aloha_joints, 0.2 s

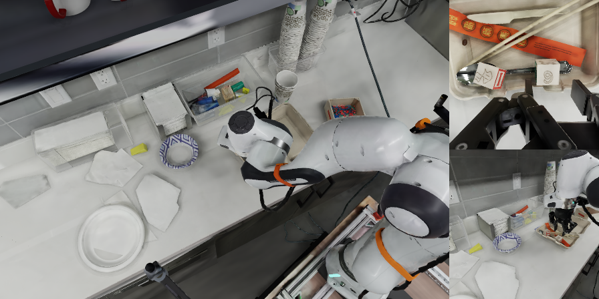R joints 5 1 3 -140 -20 139 -51, 479 29 93, 2 -22 -98, -96 27 -9, 47. Camera 173 421 1119, 34 -30 -89, -65 -76 1
[0.082, 0.018, 0.053, -2.438, -0.349, 2.425, -0.885, 0.53]

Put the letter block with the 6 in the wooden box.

[0.080, 0.035, 0.050, -2.443, -0.360, 2.445, -0.875, 0.53]
